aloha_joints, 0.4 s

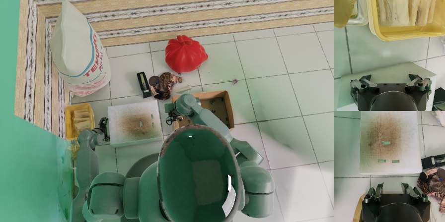R joints -36 74 -16 92 -51 -36 -79, 410 34 196, 11 29 -95, 98 12 15, 44. L joints 74 -65 -38 -82 -125 11 -46, 380 374 67, 43 -15 -89, 90 12 42, 97. Camera 12 58 1509, 31 -2 -95, -2 -100 2
[1.299, -1.137, -0.668, -1.432, -2.181, 0.195, -0.810, 1.00, -0.633, 1.295, -0.285, 1.605, -0.884, -0.636, -1.372, 0.46]

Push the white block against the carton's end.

[1.267, -1.202, -0.628, -1.464, -2.111, 0.156, -0.830, 1.00, -0.635, 1.194, -0.202, 1.651, -0.830, -0.581, -1.386, 0.46]
